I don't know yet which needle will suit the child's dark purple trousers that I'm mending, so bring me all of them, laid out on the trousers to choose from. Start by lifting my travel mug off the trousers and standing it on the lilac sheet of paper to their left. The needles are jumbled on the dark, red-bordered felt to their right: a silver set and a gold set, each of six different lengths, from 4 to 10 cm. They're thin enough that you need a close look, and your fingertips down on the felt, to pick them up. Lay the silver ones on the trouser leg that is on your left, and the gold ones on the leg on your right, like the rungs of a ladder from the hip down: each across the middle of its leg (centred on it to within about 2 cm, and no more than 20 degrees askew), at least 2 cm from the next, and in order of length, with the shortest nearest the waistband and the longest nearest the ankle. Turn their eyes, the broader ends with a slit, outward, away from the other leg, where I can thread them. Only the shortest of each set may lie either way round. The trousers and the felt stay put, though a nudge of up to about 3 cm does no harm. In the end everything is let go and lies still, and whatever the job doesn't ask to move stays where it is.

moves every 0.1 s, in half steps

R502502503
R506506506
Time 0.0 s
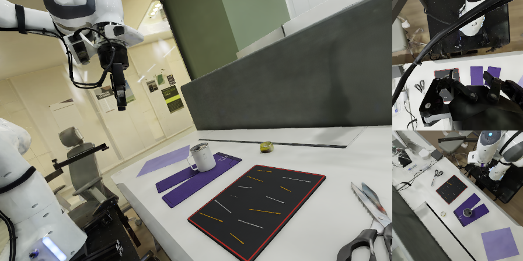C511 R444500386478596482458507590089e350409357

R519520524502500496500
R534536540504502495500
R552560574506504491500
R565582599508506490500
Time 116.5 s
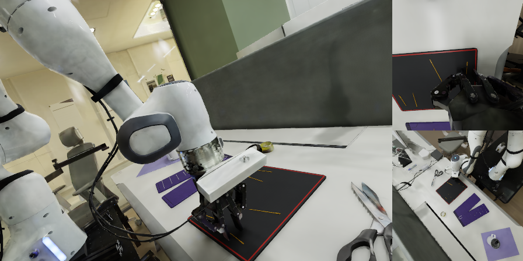C511 R488585347500600500412500453031e421428345

R500518500
R502514499
R503512498
R505508497
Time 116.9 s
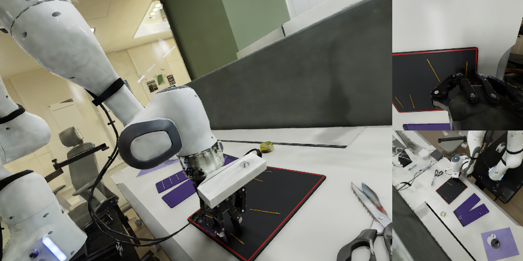C511 R487588347500600500412500452031e422429345

R506508499
R508508498
R508508498
R508506498
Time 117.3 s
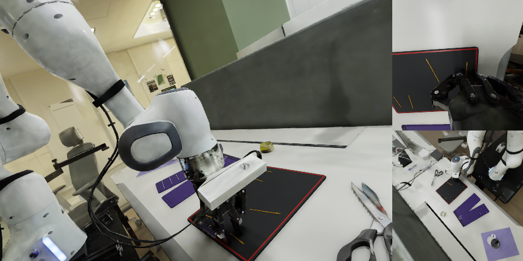C511 R487589348500600500412500452031e423429345

R508504498
R508504498
R508504498
R508504498
R508504498
R506504499
R504504500
R502504499
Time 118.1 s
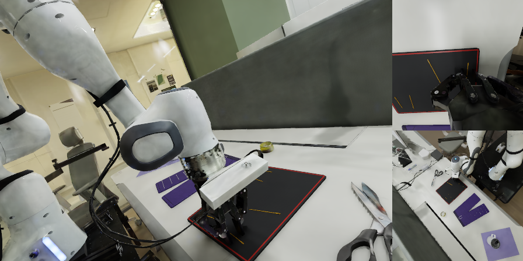C511 R488589347500600500412500452031e423430345

R502504499
R500504500
R500504500501500502470
R500504500501500502470
R500504500501500502472
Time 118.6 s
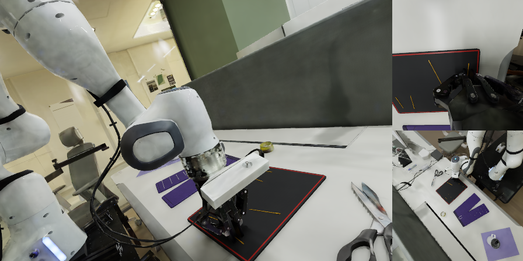C511 R489588347500600500412500452018e423430345

R496506500501500502482
R490506499500500504492
R487504498
R487504498
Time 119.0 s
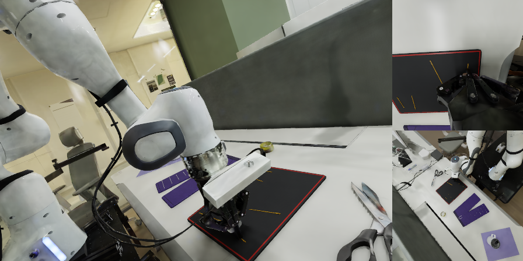C511 R490589347501600500413501451000e423430345

R487504498
R487504498
R487504498
R487504498
R487504498
R487492498
R487478498
R491460505
R494440513
R501432521
R504428526
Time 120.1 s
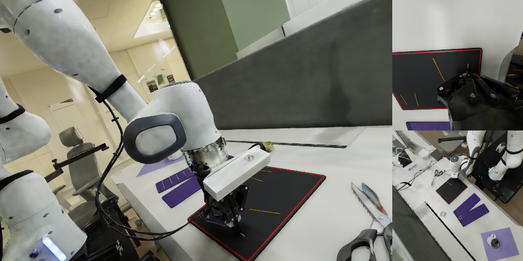C511 R491585349500600501413500451000e422429345

R500442519
R495456510
R488468503
R486474499
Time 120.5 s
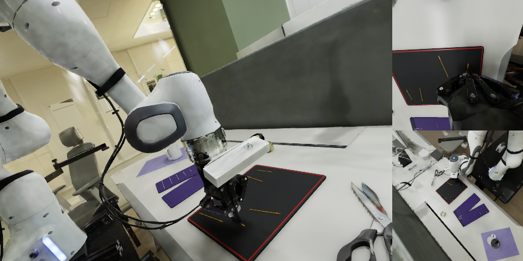C511 R492582351500600500413500451000e420427347

R486474499
R486474499
R488476500
R488480500
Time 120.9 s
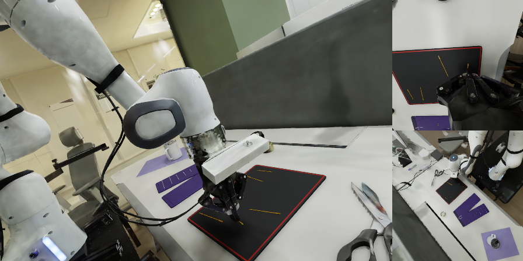C511 R492580351499600500413499452000e419426347

R488488500
R489496502
R494500501
hold
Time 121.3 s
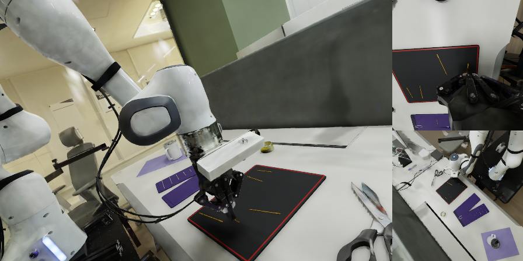C511 R490578351499600500413499452000e417424348

R503504501
R504504500
R504504500
R504502500
R504502500
R504502500
R505502501
R505502501
R505502501
R505502501
R505502501
R505502501
R505502501
R506504506
R505504509
R507504535
R510504559
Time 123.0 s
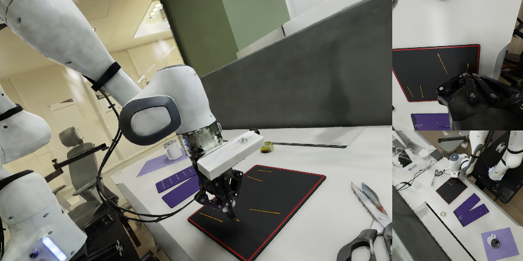C511 R490578353499600500413499451000e418424349

R511504603500500500500
R510506635
R504506659500502500500
R498506670
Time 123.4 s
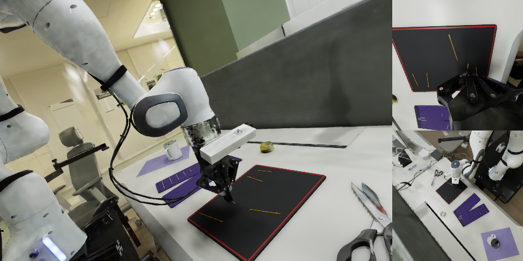C511 R491578369499600501414500449000e420424354

R489504671499502498500
R481504669
R472506665
R462506661
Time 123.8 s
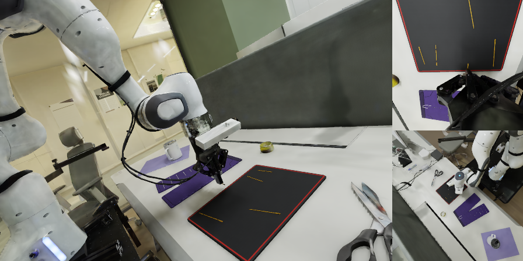C511 R488578399499600502414500448000e421424366

R453506657497502499500
R448506656
R441512649
R435518640
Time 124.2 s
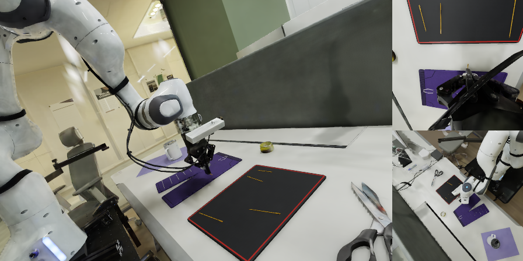C511 R479579423499600502415500448000e421425377

R441530615
R449538592496502498500
R471544555
R489548528
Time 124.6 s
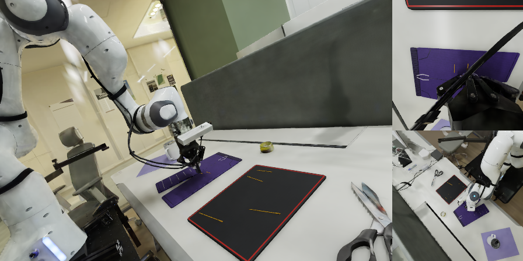C511 R469583439498600502415500447000e421427385

R504542507
R511536498
R511528495
R510522497
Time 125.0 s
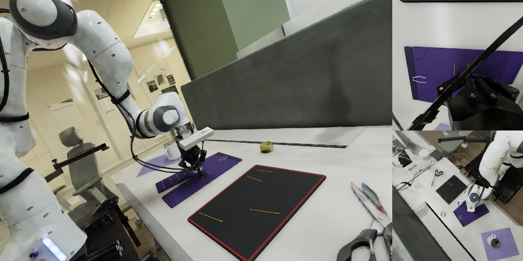C511 R469587439498600502415499447000e424430387

R506516499
R506512499
R506510499
R506508499
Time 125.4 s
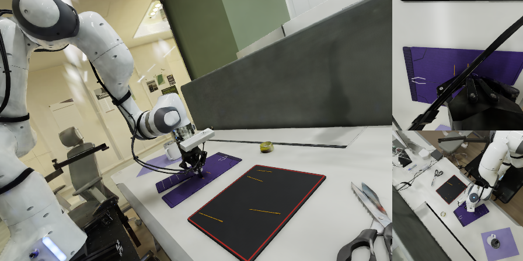C511 R470588439498600502415499447000e425431387

R506508499
R506506499
R504506500
R502506499
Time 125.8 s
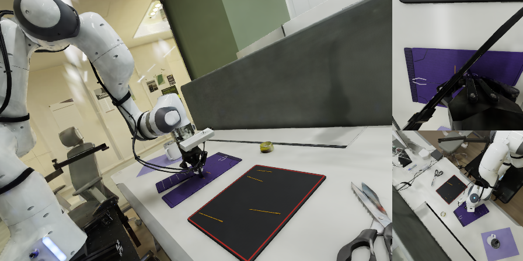C511 R470588439500600501415500448000e424431388

R502506499
R501506497
R501506497
R501506497
R501504497
R501502497
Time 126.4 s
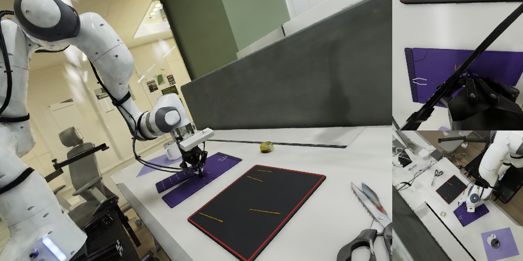C511 R470588439500600500415500448000e424431388

R501500497499500503514
R501498497499500503512
R499492498499500503510
R498488497
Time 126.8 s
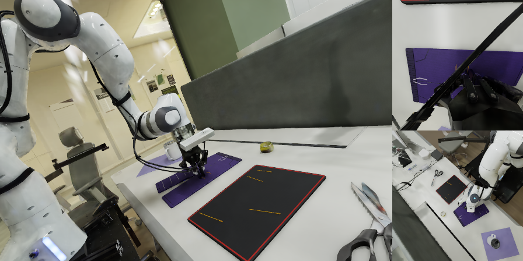C511 R471588439500600500414501448014e424431388

R501472495
R504456495
R525444487499498503518
R545434477498496504518
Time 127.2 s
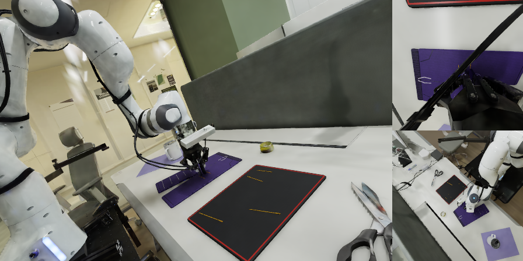C511 R473585440501600501414502449019e424431386

R578444459498492504516
R604460448498490504507
R623474437499488505500
R632488431500486507500
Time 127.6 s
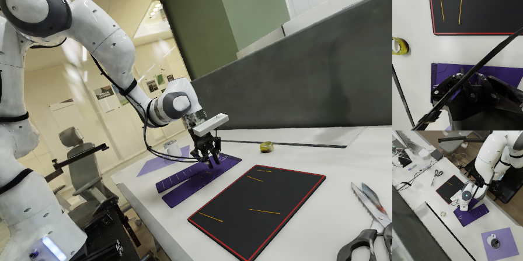C511 R490579432503600499416502446031e426431381

R637498428501486509500
R640506426502486508500
R635510422503486510500
R631514420503486510500
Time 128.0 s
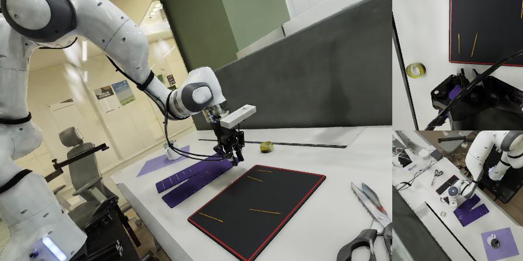C511 R512579418503600498419502441031e433437374

R609522429503488510500
R591526442505490509500
R556532466505492509500
R533532485505492509500
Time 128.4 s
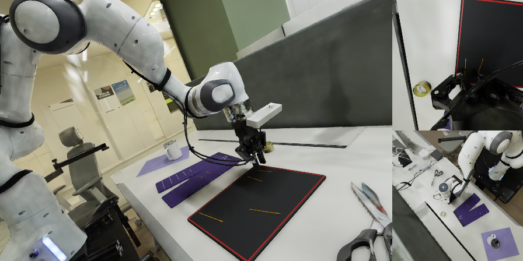C511 R525583408503600499421501439031e439444370

R513528499502494508500
R503522505502494508500
R499514503501496506500
R498508501501496506500
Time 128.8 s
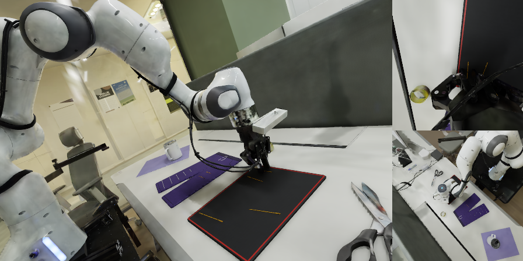C511 R527588408501600500421501438031e442449369

R498504501500496504500
R498502501500496504500
R498502501500496504500
R498504501500496504500
R498506501500496504500
R497508499500496504500
R497508499500496504500
R497508499501496506500
R497508499503496505500
R497508499503496505500
R497508499503496505500
R497508499503496505500
R497508499503496505500
R497508499503496505500
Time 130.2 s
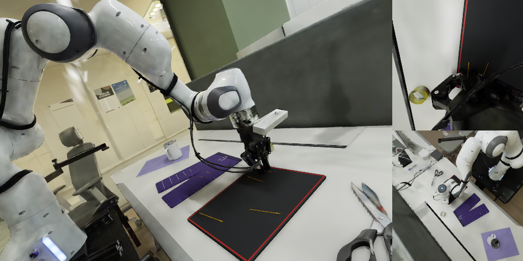C511 R527589408501600499421501438031e442450370

R497508499503496505470
R497508499503496505470
R498508501503496505472
R497510502503496505482
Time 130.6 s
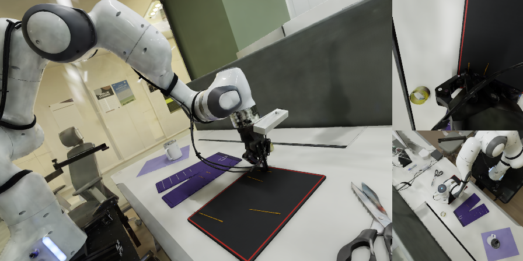C511 R527589408502600499421501438004e442450370

R494510501503496505492
R491508501501496506500
R491508501501498506500
R490508499501498506500
R491508501501498506500
R491508501501498506500
R491508501501498506500
R490508499501498506500
R490496499501498506500
R491482501501498506500
R486464504501498506500
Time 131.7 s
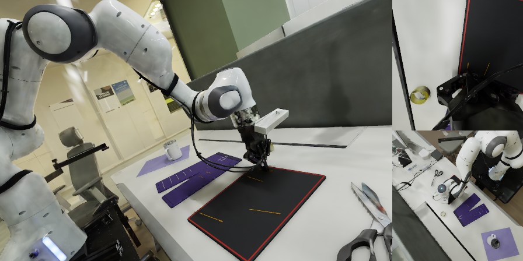C511 R528589408502600499422501438000e442450370

R481444507501498506500
R476436510
R471430513
R469442507
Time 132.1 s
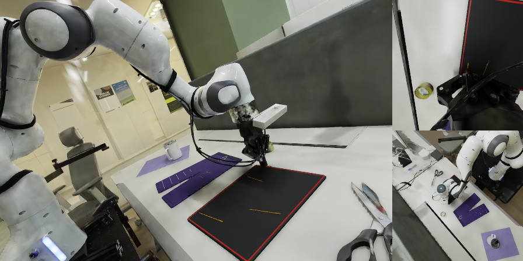C511 R528584410502600499422501437000e441448370

R466456502
R467468496501498506500
R467474496501500506500
R469474495501500506500
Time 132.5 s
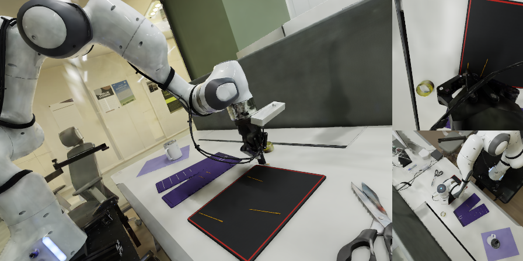C511 R527583411501600499422501437000e440446370

R472472496
R476474496
R484478496
R489488497
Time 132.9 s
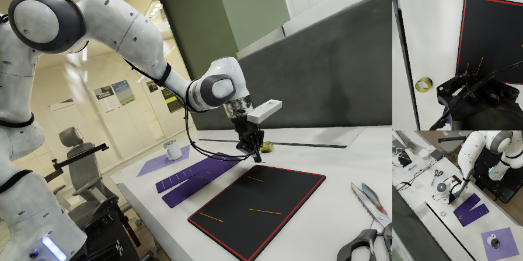C511 R525580410499600500422499437000e438444369

R495498499
R498504501
R504506502
R507506503
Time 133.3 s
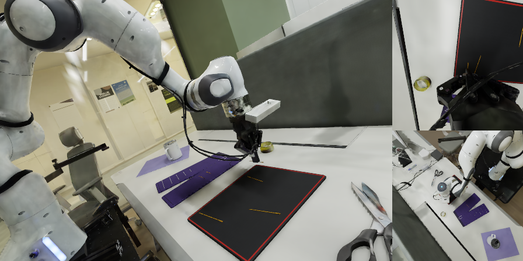C511 R523579410499600500422499437000e438442369

R507504503
R507504503
R507504503
R507504503
R507504503
R507504503
R507504503
R507504503
R507504503
R507504503
R505502501
R504502502
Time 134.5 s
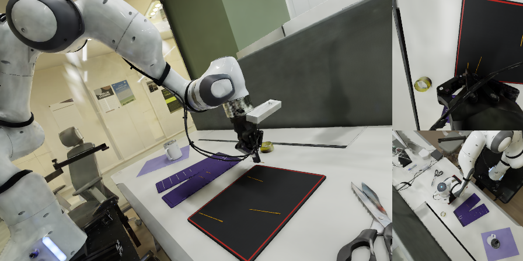C511 R524579410499600500422499437000e438443369

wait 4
R497500502
R491500505
R468500520
R444500534500502500500
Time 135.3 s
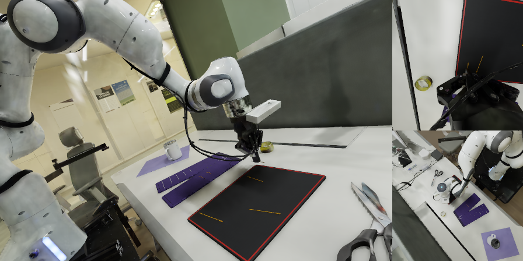C511 R523580412499600501423500437000e438443370

R401500553500506500500
R366496565497510499500
R336486565496514498500
R318478559495514499500
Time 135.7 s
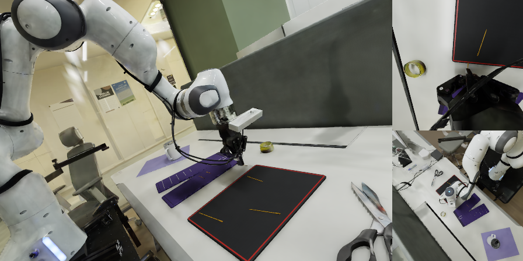C511 R511583423498600503421500438000e436441373

R311474543493514497500
R308472528493516497500
R315478512493516497500
R321486502492514495500
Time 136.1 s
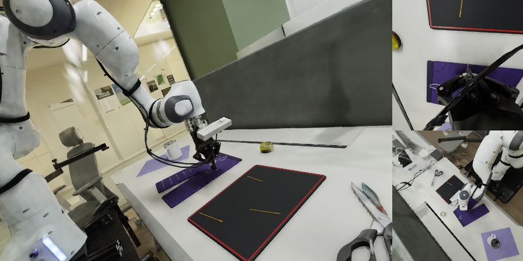C511 R483583435497600503418500443000e427432380

R349496491492512495500
R375506483492512495500
R415512477494510494500
R448516473495508496500
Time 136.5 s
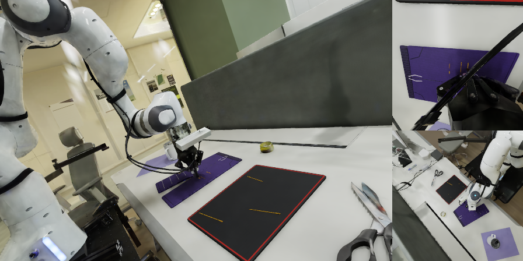C511 R465586436497600502416499446000e422428385

R473514474497506495500
R486512478497506495500
R490510480498504497500
R491510485
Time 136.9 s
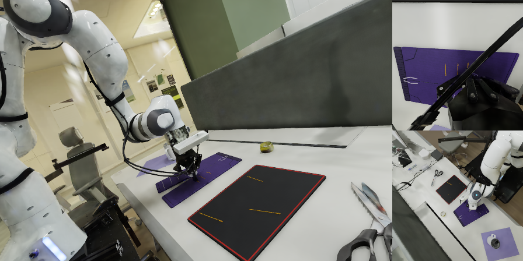C511 R464588435498600501415499447000e422428386

R490508487
R490506487
R490504487
R490504487
R490504487
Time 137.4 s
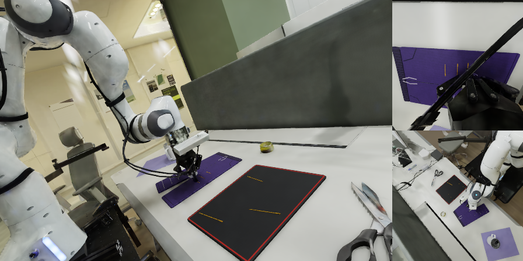C511 R464588435498600501415499447000e422429386

R490504487
R490504487
R490504487
R490504487
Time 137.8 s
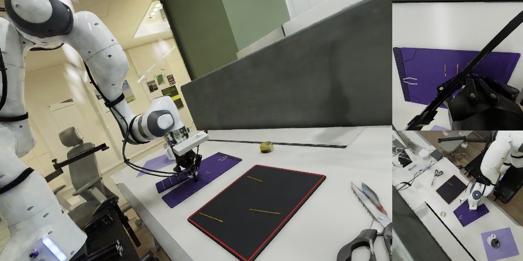C511 R464588435499600501415500447000e422429387

R490504487
R490502487
R490500487
R490498487497502499514
R490496487497502499512
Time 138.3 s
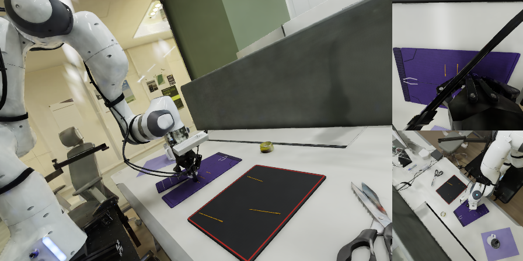C511 R464588435499600501415500447002e422429387

R491490489497502499510
R494486490
R498470489
R503454489
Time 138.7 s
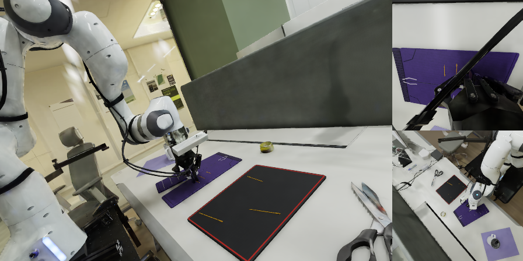C511 R464588435500600501415500448012e422428386

R524440481498502501518
R542432472497502502518
R577444453497502502516
R604460444497502502507
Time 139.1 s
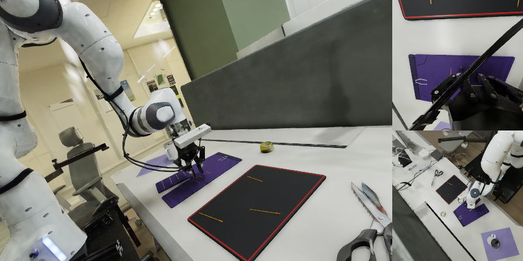C511 R471581431501600502414502450031e420426382

R625476433
R635488429498502504500
R639498425
R641504421500502507500
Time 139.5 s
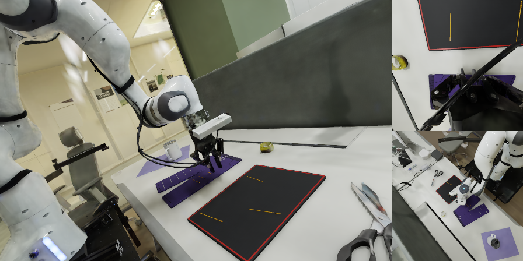C511 R491578420502600500413502451031e424428376

R637512414500502507500
R633516412500502507500
R611524421501502506500
R591530435501500506500
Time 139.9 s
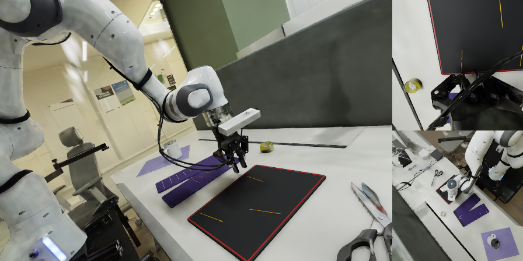C511 R510580405502600500412502453031e431434370

R559534459501500506500
R536536478501498506500
R517530494501498506500
R510524501501498506500
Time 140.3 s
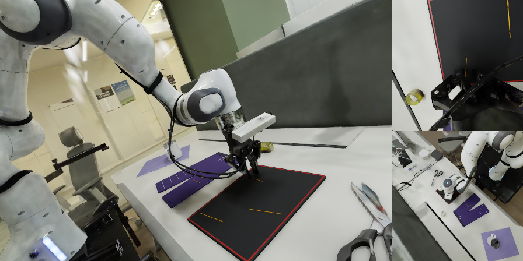C511 R515586401501600500411501454031e436440367

R508516502500498504500
R507512500
R507508500
R509506499
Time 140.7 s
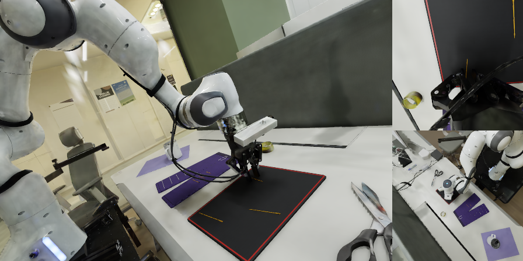C511 R515588401500600501411501454031e437442367

R509506499
R509504499
R507504500
R507506500
R506506499
R506506499
R506506499
R507506500
R507506500
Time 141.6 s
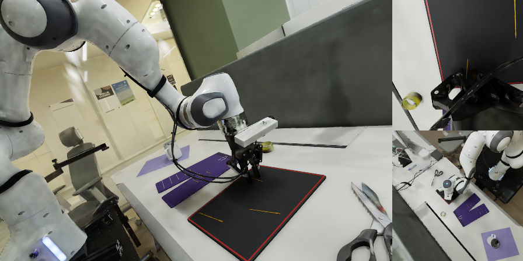C511 R515589401500600501411501454031e437442367

R506506499
R504506500
R503506498
R501506497
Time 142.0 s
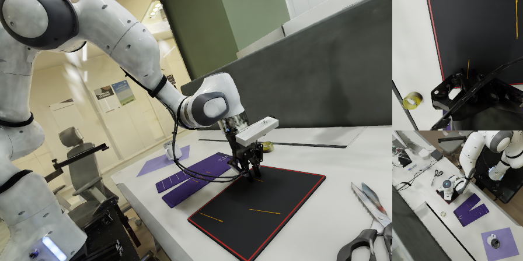C511 R516589402501600500412501453031e438442368

R501506497
R499506498
R499506498
R499506498499500503470
R499506498499500503470
R499506498499500503472
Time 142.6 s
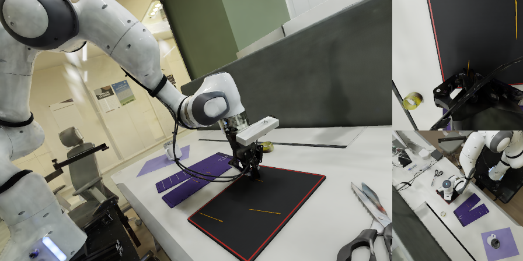C511 R516589401501600500412501453018e438443368

R497502499499500503482
R495502499499500503491
R491500496
R491500496
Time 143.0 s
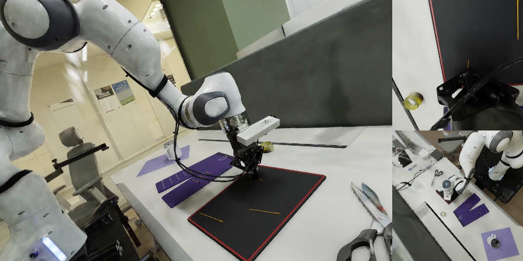C511 R517589402501600500412501453000e438443368

R491500496
R491500496
R491500496
R491500496
R491500496
R491488496
R492474498
R487456501
R484436508
